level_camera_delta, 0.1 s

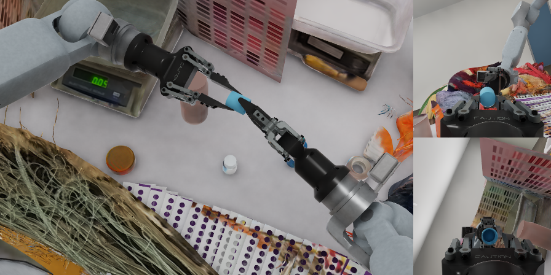R 63 730 404, -71 -8 70, 18 94 29, 49. L 41 732 417, 86 -1 -51, -48 34 -81, 28. Camera 952, 0 90 43, 100 0 0

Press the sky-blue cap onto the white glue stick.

R499500500500500500501 L496500502500500500486
